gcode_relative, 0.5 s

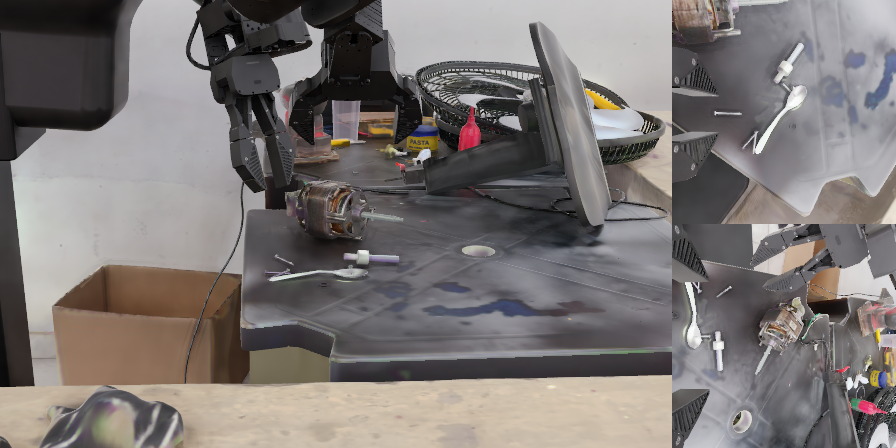R 334 -191 198, 4 72 -70, 100 -5 1, 96. L 230 -40 106, 22 -28 -93, -77 -63 0, 35. Camera 232 -1278 428, 7 95 -30, 100 -7 0

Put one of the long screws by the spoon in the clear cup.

T1 G91 G1 X-2.6 Y-53.7 Z19.0 A-0.5 B0.0 C-11.7 S96.4
T2 G91 G1 X8.8 Y-13.8 Z-37.2 A0.0 B0.6 C-0.5 S33.9
